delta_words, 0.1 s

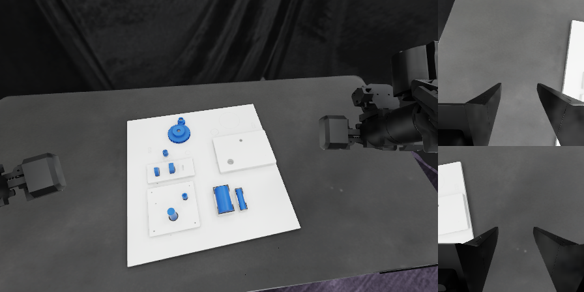R 297 401 273, 0 90 43, 100 0 0, 49. L -340 400 150, -16 90 40, 93 0 38, 50. Camera 537, 3 85 53, 100 -4 0

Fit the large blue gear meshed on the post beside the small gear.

done
